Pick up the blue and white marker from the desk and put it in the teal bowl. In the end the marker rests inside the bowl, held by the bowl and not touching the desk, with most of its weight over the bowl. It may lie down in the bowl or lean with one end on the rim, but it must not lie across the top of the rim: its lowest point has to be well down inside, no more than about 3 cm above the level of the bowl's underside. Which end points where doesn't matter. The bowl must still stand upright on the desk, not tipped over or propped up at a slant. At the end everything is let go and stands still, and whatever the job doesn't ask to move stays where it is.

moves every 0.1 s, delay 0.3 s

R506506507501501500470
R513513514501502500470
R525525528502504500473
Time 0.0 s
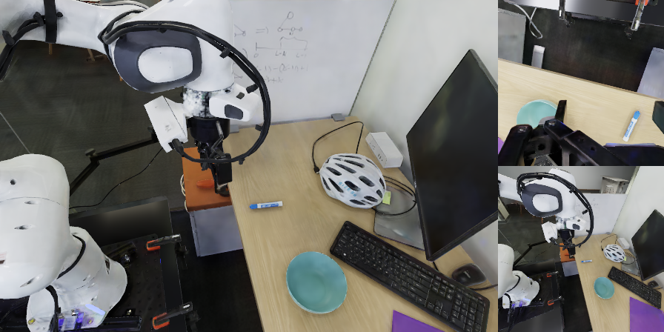C547 R487617347501599484457515589088e380531305

R534536540503506500483
R541544549504508500491
R546549554504508501500
R549551555505509502500
R551552556505509502500
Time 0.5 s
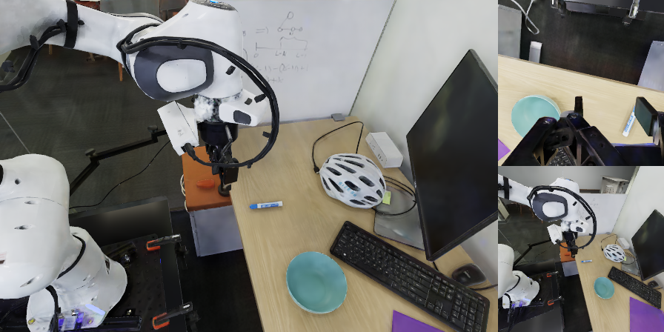C547 R492622352502599485459514590058e386528307

R552554555505509502500
R552555554505509501500
R551557552504508501500
R551558550503508500500
R550560548503508500500
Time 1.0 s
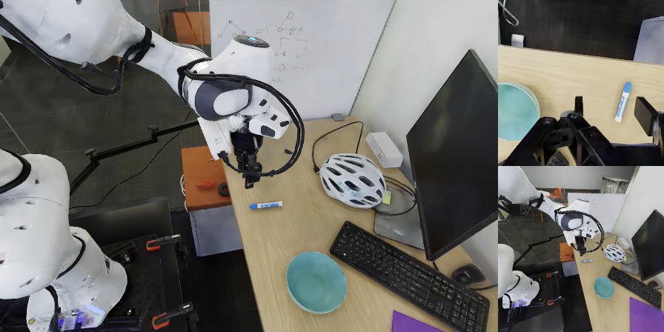C547 R508643371501600491468508594058e416524320

R549562547504508500500
R544559543504508500500
R539556539504508499500
R532544531503507499500
R526534524503506499500
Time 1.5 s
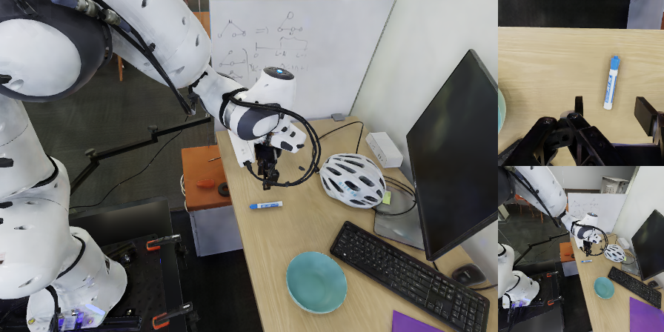C547 R522664387499600496476504597058e444530331

R520519515501504498500
R515508509501503498500
R511501505500502497500
R509498503500501497500
R508498502
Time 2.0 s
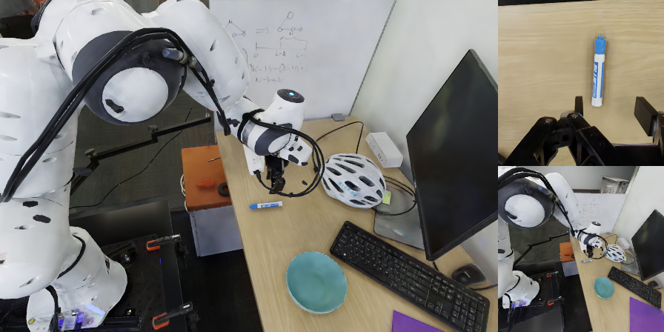C547 R530679396498600500483499599058e459540337

R507498501
R506499501
R504499501
R502500500
hold
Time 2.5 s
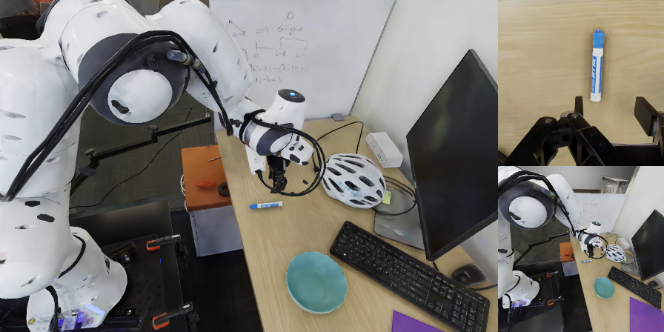C547 R532679397499600500484500599058e460541338

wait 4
R495512500
R491523499
R487543498
R485558497
R487561497
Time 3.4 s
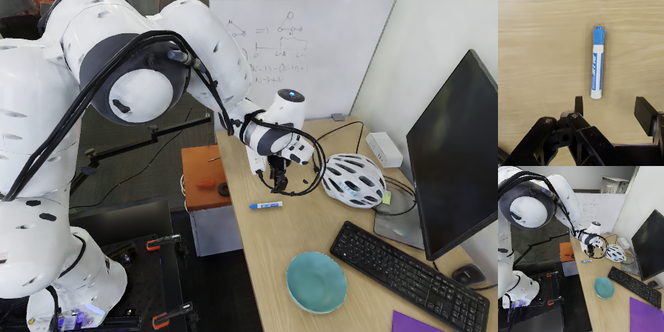C547 R532680397500600500484500599058e461542338

R490558497
R495545498
R499532499
R502520501
R504513502
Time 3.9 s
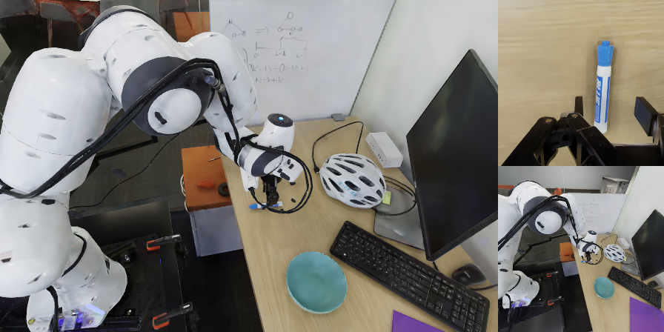C547 R528700397500600500484500599058e468550343

R503508502
R503506502
R502503501
R502502501
hold
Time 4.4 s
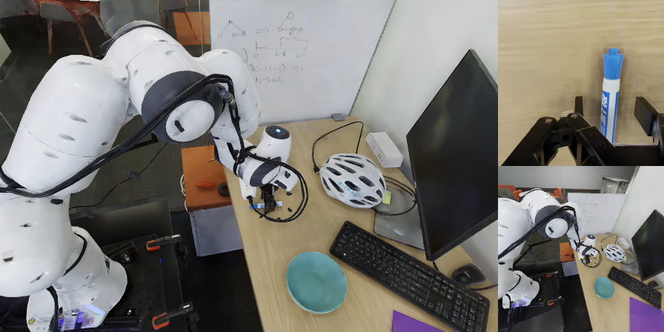C547 R528708396500600500484500599058e471555346

hold
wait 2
R500499500500500500460
R500500500500500500460
R500500500500500500460
R500500500500500500460
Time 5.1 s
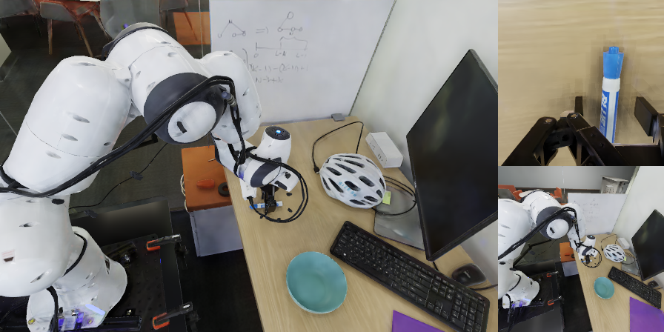C547 R528709397500600500484500599058e472556346

R500500500500500500464
R500500500500500500473
R500500500500500500481
R500500500500500500484
R500500500500500500484
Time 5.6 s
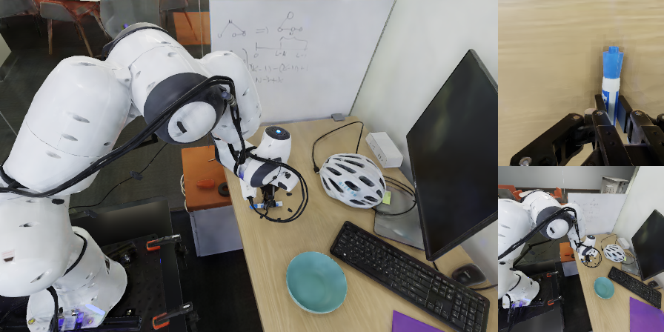C547 R528709397500600500484500599017e472556346

R500500500500500500484
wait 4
R501488497
R503476494
R510461476
R515449458
R519447436
R518450422499498503490
R515457417499498504490
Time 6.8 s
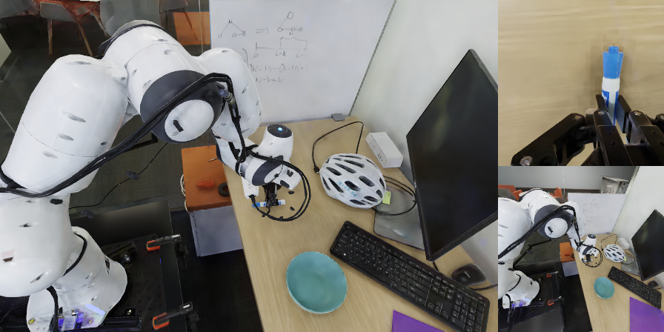C547 R530706397502600501484499599016e471555346

R512464418500498505490
R511470421501498505490
R512474424501498505490
R513478425501498504490
R514481426502498504490
